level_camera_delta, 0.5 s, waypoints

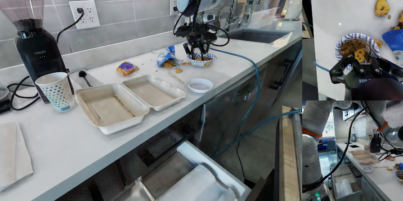R 232 269 767, 18 98 -5, -82 18 54, 42. Camera 290, -4 56 83, 100 7 0

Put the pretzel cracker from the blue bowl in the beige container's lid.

R492427488500500504501
